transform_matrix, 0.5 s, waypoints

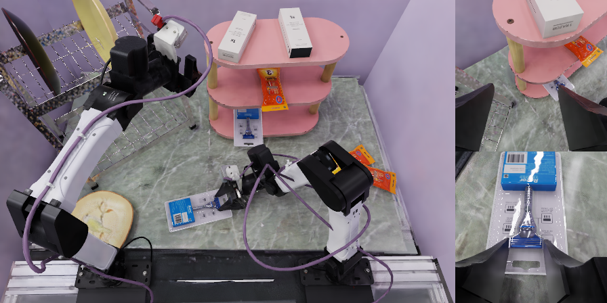R 212 16 23, -25 91 -33, 96 26 0, 42. L 417 93 381, 77 -59 -24, -61 -79 -1, 79. Camera -176 11 958, 52 -2 -85, -2 -100 1
right matrix: -0.088 0.965 -0.247 0.212 0.319 0.263 0.911 0.016 0.944 0.002 -0.331 0.023; gripper: 0.042
left matrix: 0.181 -0.614 0.768 0.417 -0.158 -0.789 -0.594 0.093 0.971 -0.014 -0.240 0.381; gripper: 0.079

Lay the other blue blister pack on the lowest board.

right matrix: -0.074 0.967 -0.242 0.212 0.345 0.253 0.904 0.012 0.936 -0.017 -0.353 0.059; gripper: 0.000
left matrix: 0.201 -0.698 0.687 0.401 -0.186 -0.716 -0.673 0.091 0.962 0.007 -0.274 0.372; gripper: 0.080
